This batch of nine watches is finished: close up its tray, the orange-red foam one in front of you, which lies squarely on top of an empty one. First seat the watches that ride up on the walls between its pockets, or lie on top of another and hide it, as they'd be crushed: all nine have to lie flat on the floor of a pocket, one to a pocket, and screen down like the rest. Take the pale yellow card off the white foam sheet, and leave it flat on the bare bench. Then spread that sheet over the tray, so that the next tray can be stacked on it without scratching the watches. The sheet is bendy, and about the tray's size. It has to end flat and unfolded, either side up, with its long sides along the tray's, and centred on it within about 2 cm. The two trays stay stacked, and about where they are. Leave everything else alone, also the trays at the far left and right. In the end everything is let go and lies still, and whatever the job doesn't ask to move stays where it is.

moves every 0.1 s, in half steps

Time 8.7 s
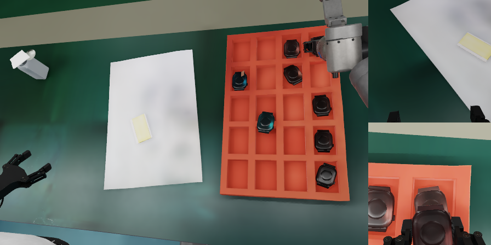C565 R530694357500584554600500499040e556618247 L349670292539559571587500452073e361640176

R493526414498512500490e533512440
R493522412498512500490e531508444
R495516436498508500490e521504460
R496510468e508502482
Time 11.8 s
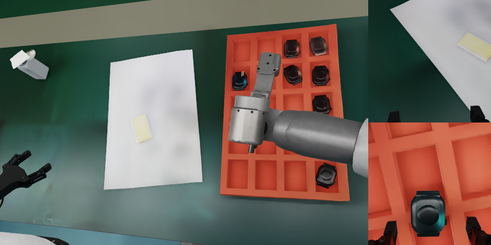C565 R493692311508595530597500476071e556601257 L349670292539559571587500452073e361640176

hold
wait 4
R500510502500502500482
R500518506500504500482
R502522506500504500489
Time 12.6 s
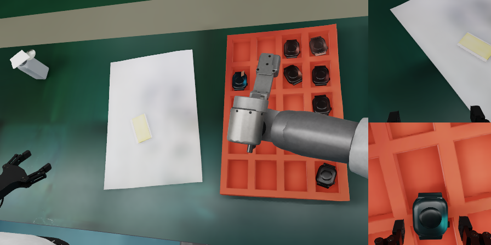C565 R492694311508595530597500475056e555602258 L349670292539559571587500452073e361640176

R502514504
R502510502
R500512504
R502516504500504500500e498522496
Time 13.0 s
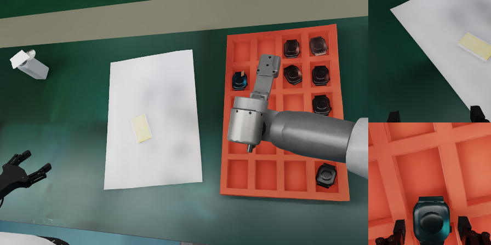C565 R492696312508595530597500474055e554603258 L349670292539559571587500452073e361640176

R502516504e498524496
R500516504
R500510504
R502504502
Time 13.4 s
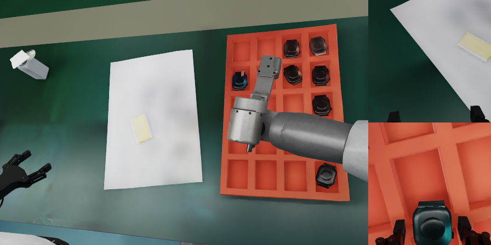C565 R492698312509595529596500473055e553606258 L349670292539559571587500452073e361640176

hold
hold
hold
R502502502500502500470
R502500502500502500470
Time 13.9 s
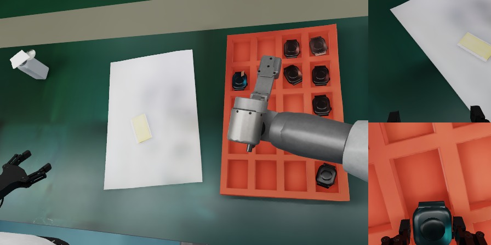C565 R492698313509595529596500473042e553606258 L349670292539559571587500452073e361640176

R502500502500500500481
R500500500500500500486
R502476512500500500486
R504452524500502500486
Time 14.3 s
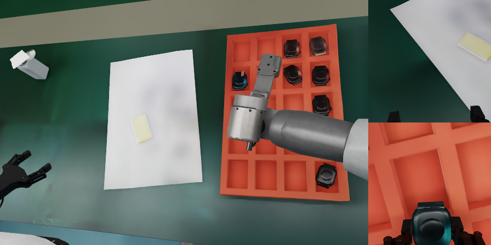C565 R493696313509595528596499472040e554605258 L349670292539559571587500452073e361640176

R502460524
R500484512
hold
hold
R500508512500492500490e498496504
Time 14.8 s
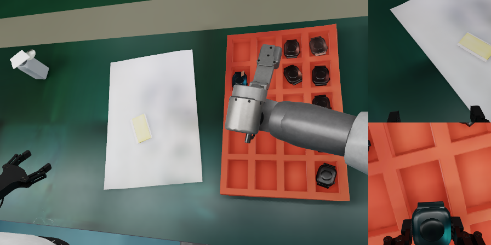C565 R493693316508595529596500473040e553603259 L349670292539559571587500452073e361640176

R500524534502478500490e492488512
R503536548502468500490e488482518
R510530536498474498490e488484516
R510514516498490498490e494492508
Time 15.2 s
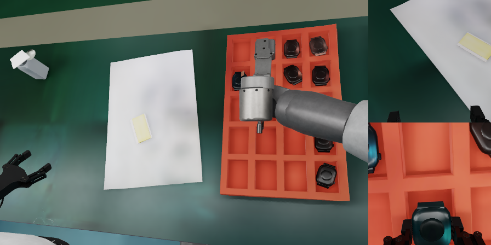C565 R493698323503595530599500490040e552601261 L349670292539559571587500452073e361640176

R502502506
hold
hold
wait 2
R498500500502498500533
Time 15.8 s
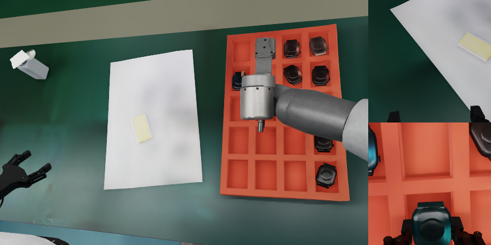C565 R493698323503595530600500490043e552600261 L349670292539559571587500452073e361640176

R498500500502498500533
R498466492500500500525
R498434488500500500507e520490482
R496406492e524482478
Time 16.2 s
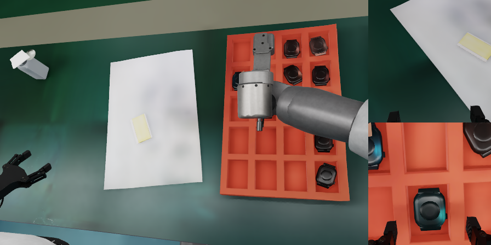C565 R493690321503595530600499491071e554599259 L349670292539559571587500452073e361640176

R496398486
R496392488
R498390490
R496436494
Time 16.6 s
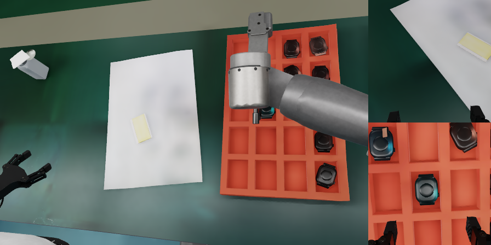C565 R493669319503595531600499491071e558599255 L349670292539559571587500452073e361640176

R492486492
R498504494
hold
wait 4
L510506504498496500500
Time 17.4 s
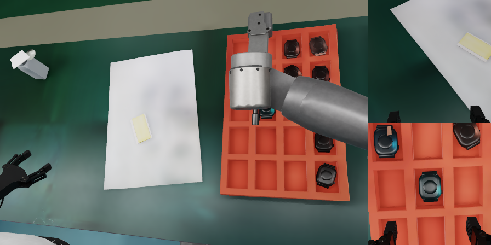C565 R493669318502595531600501491071e559602253 L349670292539559571588500452073e361640176

L518512508496492500500
L526514510496492500500e504492488
L526514512498492500500e502490488
L526518508496492500500
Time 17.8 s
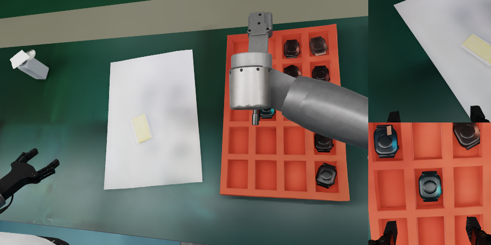C565 R493669318502595531600501491071e559602253 L352673295534561572591499458073e363639175

L526516508496492500500
L526514510496492500500
L526514512496490500500
L528514512496490500500
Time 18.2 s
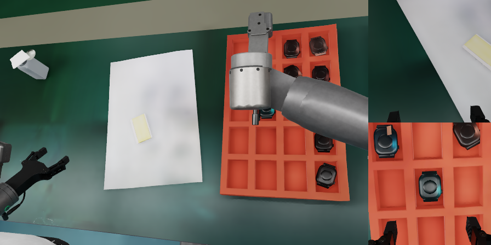C565 R493669318502595531600501491071e559602253 L357677297528564572594498465073e366641175

L528512510496492498500
L526512510498492498500
L526514512498492500500
L528514512496492500500
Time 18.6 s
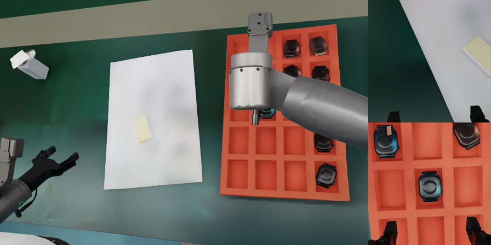C565 R493669318502595531600501491071e559602253 L361680299523566572596498471073e370644176

L528514512496492500500
L526512512496490500500
L528514512496490498500
L528512512498492498500
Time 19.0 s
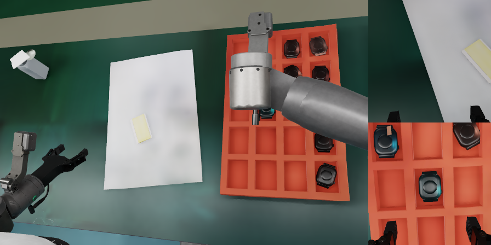C565 R493669318502595531600501491071e559602253 L366683301518568571598497478073e374647178

L526512512498492500500
L526514512496490500500
L530512512496492498500e512510510
L528512512498492498500e508508510
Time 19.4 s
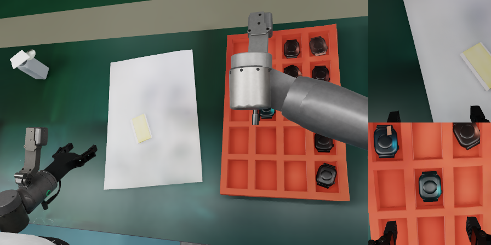C565 R493669318502595531600501491071e559602253 L370686303513570570599497485073e378650180

L526514512498492500500
L528514512496492500500
L528512512496492500500
L528512512498492500500
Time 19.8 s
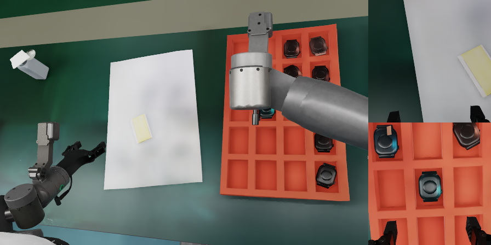C565 R493669318502595531600501491071e559602253 L374689305508572569600497492073e382652183

L528514512496490498500
L528516512496490498500e512510516
L528514514496492498500e506508514
L526516508496492500500
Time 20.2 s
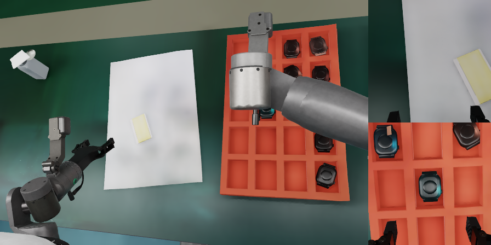C565 R493669318502595531600501491071e559602253 L379692308503574568600497499073e386655186

L526514512496492500500
L528516510496492500500e520510518
L528514512496490500500e516510518
L528516510496492498500
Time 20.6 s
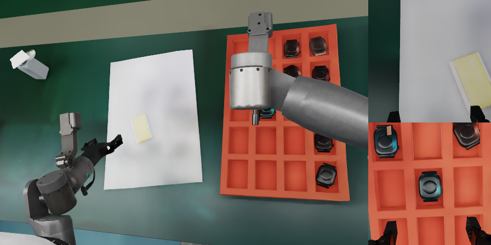C565 R493669318502595531600501491071e559602253 L384695310498576565600498506073e391657189

L530516512496492498500
L526518512496490500500
L528516512496492498500e518508518
L526516512496492498500e510508518
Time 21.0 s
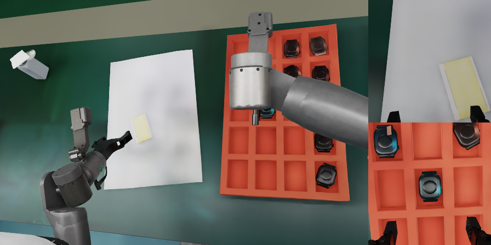C565 R493669318502595531600501491071e559602253 L388699312493577563599498513073e397658193

L524516512496492502500
L528514510496492500500
L526512510498492498500
L522512510498492498500e504506516
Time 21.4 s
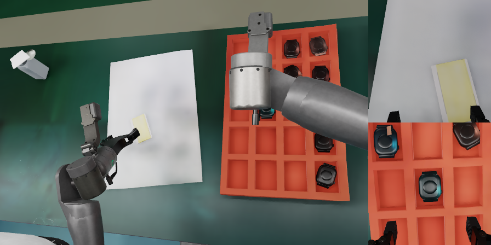C565 R493669318502595531600501491071e559602253 L393701314490579560598498520073e402659196

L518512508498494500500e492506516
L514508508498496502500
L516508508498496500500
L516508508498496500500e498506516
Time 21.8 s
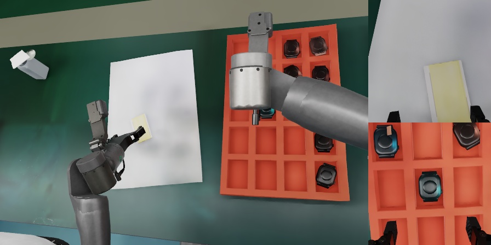C565 R493669318502595531600501491071e559602253 L395703315487580559597499523073e402659199

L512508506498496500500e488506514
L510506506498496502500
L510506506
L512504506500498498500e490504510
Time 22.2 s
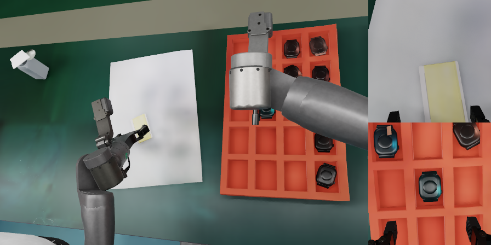C565 R493669318502595531600501491071e559602253 L398705316485581557597499526073e402660201

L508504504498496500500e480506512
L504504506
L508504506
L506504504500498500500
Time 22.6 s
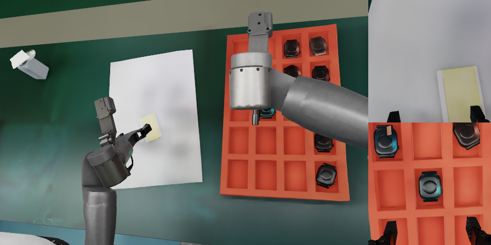C565 R493669318502595531600501491071e559602253 L399706317484581556596500528073e400661203

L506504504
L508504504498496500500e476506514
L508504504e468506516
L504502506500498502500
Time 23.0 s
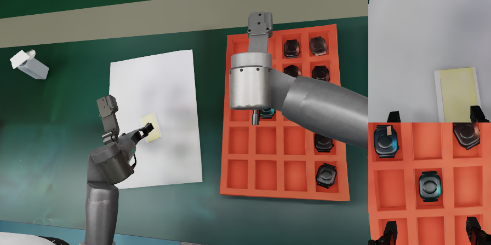C565 R493669318502595531600501491071e559602253 L400706317483582555595500530073e397662205

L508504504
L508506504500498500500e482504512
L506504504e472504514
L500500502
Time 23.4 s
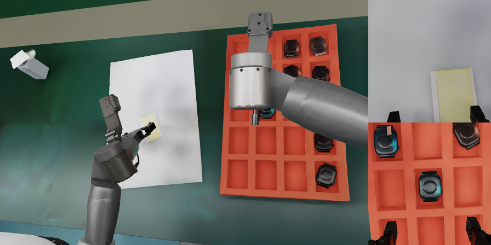C565 R493669318502595531600501491071e559602253 L401707318482582555595500531073e394662206

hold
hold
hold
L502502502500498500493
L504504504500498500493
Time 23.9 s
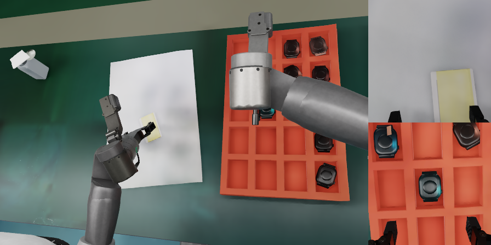C565 R493669318502595531600501491071e559602253 L401707318482582555595500532069e393662207

L506506506e476502516
L506504506e466504518
L502504506
L506506504
